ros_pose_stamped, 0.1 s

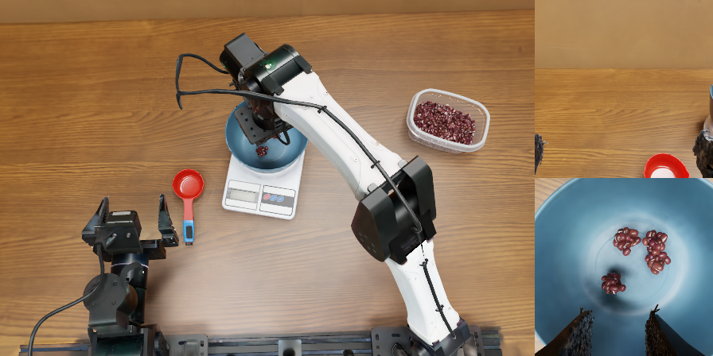R 396 33 138, 14 7 -99, 48 -88 1, 29. L 245 256 186, 99 2 -11, 2 -100 -1, 94. Camera 26 31 913, 33 0 -94, -3 -100 -1
right_pose: {position: {x: 0.3962, y: 0.0331, z: 0.1378}, orientation: {x: -0.966, y: -0.245, z: -0.076, w: 0.015}}
right_gripper: {position: 0.0286}
left_pose: {position: {x: 0.2446, y: 0.2563, z: 0.1861}, orientation: {x: -0.745, y: -0.004, z: -0.667, w: 0.012}}
left_gripper: {position: 0.0940}

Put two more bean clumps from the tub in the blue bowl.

right_pose: {position: {x: 0.4057, y: -0.0048, z: 0.1758}, orientation: {x: -0.977, y: -0.193, z: -0.090, w: 0.026}}
right_gripper: {position: 0.0289}
left_pose: {position: {x: 0.2446, y: 0.2563, z: 0.1863}, orientation: {x: -0.745, y: -0.004, z: -0.667, w: 0.012}}
